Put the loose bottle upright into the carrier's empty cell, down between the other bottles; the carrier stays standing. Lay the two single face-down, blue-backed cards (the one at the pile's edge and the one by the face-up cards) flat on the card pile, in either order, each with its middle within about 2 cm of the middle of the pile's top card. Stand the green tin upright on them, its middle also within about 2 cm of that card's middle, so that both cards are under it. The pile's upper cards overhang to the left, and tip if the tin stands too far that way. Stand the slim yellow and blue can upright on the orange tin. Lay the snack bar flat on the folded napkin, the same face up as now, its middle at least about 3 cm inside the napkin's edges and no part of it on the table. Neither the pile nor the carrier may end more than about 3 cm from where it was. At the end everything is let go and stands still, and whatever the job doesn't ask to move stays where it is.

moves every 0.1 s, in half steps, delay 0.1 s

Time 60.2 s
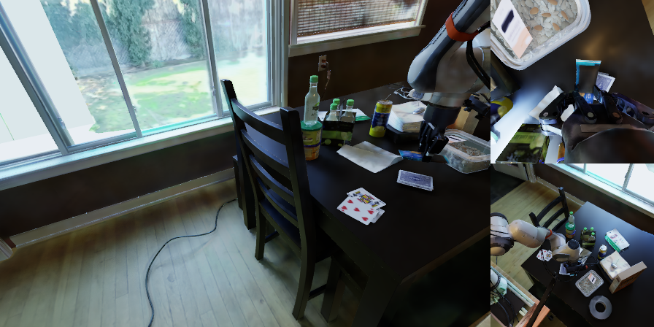C533 R632608414498600498475497403040e609468326

R468482568503462495490
R467492572503456495490
R459500581503448497490
R454508586503446497490
R451512589503444497490
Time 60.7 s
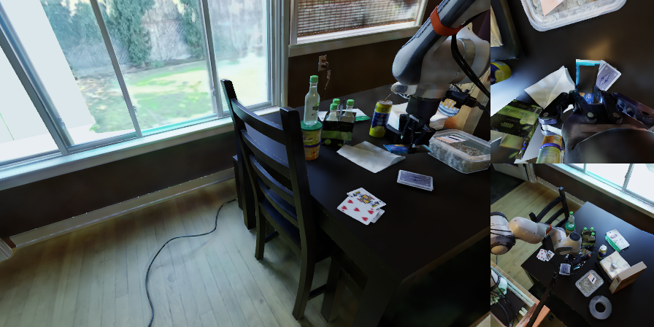C533 R622604421498600498502498400040e607470328

R453512589503444497490
R453512591503444497490
R453512591504444499490
R457522588504448499490
R461532582504452499490
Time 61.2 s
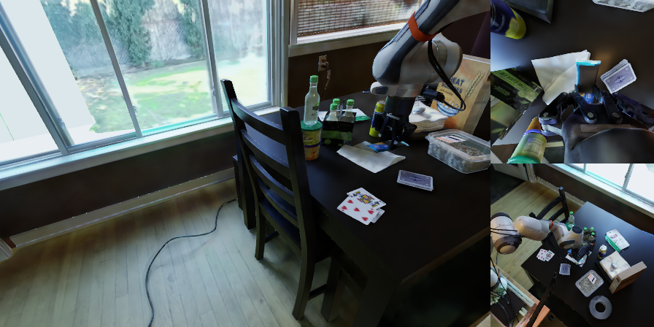C533 R612606431499600497537498407040e606475333

R478528567503468497490
R491536555503480497490
R499538546503488497490
R502538541504492499490
R500528542506494498490
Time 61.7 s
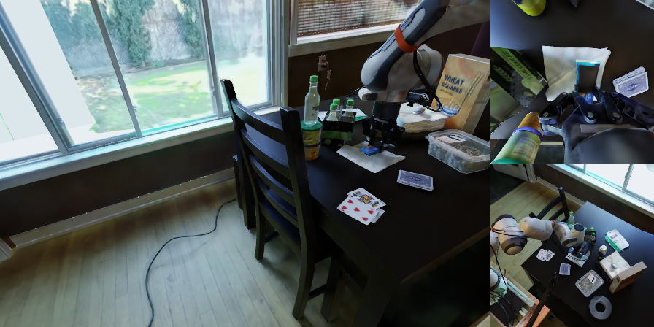C533 R607612435499600496552497415040e606481338

R500526542506496498490
R502522541508496498490
R502522541508498498490
R502522541508498498490
R502524541508498498490
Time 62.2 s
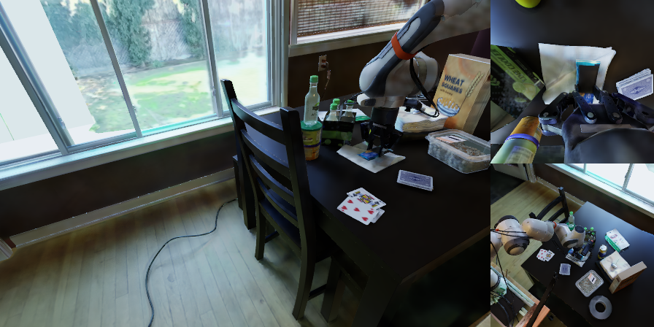C533 R607616435499600495553496415040e606484340

R502524541510498497490
R502520543510498497490
R502514543510498497490
R500508544510498499490
R500506544510498499490
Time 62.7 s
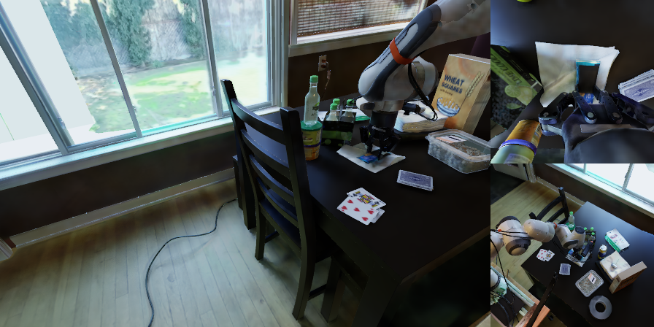C533 R607619435499600494553496415040e606485341

R502506541510498499490
R502506541510498499490
R502508535508498498490
R501506525
R500504515
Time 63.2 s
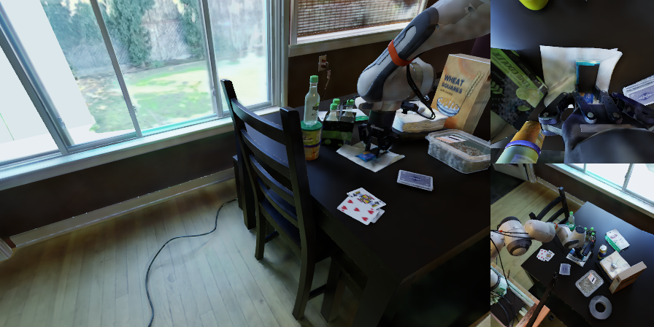C533 R607619439500600498554498416040e606487342

R500504506
hold
R499502496
R499500496
R499500496
R499500496
R499500496
R499500496
R499500496
R499500496
R499500496
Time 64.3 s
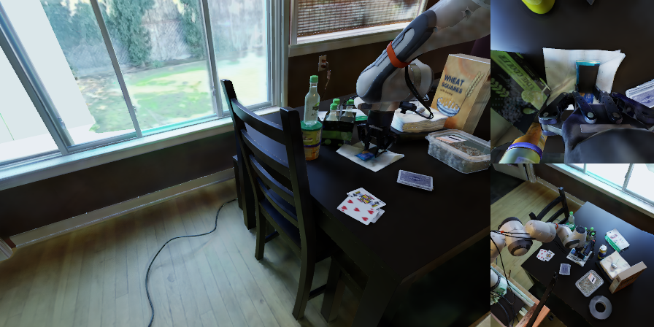C533 R607620441500600499554499416040e606488343

R499500496
R499500496
R499500496
R501500496
R501500496
R501500496
R501500496500500500514
R501500496500500500512
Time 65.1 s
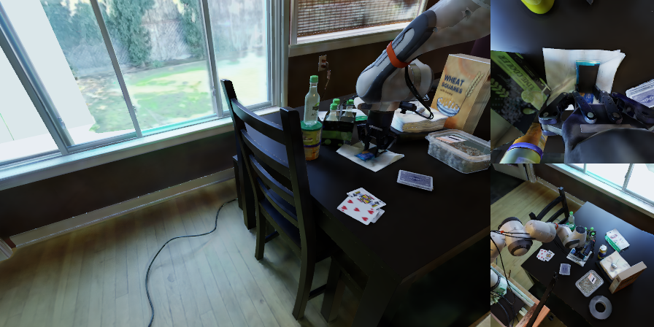C533 R607620441500600499554499416040e606488343

R501500496500500500512
R499498498500500500506
R498496501
R498496501
R498496501
R498496501
R498496501
R498496501
hold
R501464496
R502432491
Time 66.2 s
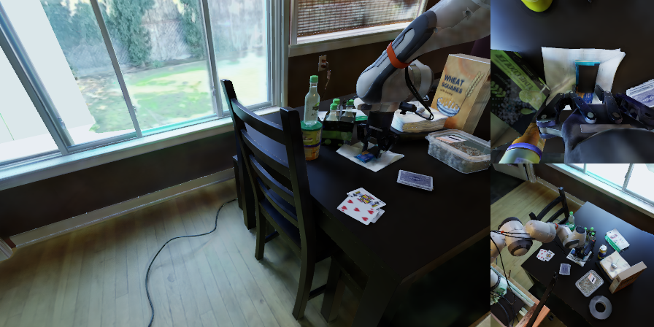C533 R607620441500600498554499416052e606487343

R496388487500506500500
R492354479498514501500
R481348478496528501500
R470356482496540501500
R461374486494550502500
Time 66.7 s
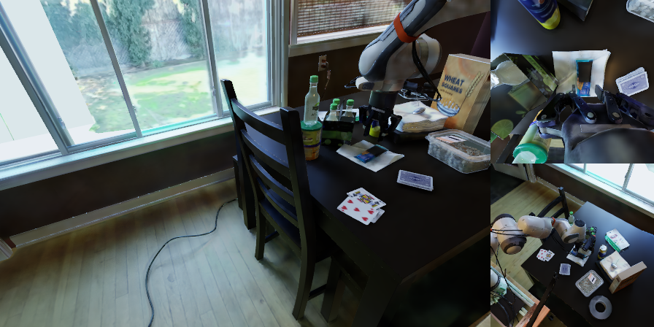C533 R606601442501600501547501412052e605479336

R452392491494554502500
R449400496495556504500
R451402504495556504500
R455398509495556504500
R456396513495556504500
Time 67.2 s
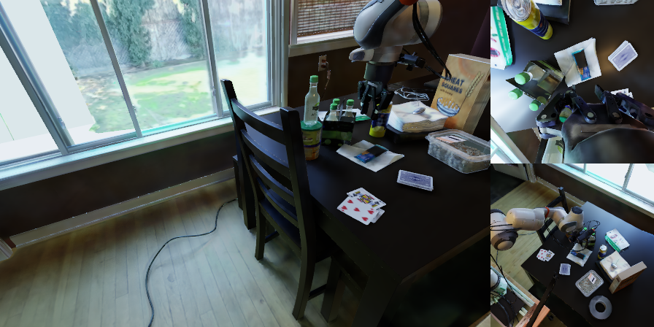C533 R597581441501600502516501401052e601471329

R454394515495556504500
R453394516495556504500
R441392519495556504500
R431392520495556504500
R407398525495550504500
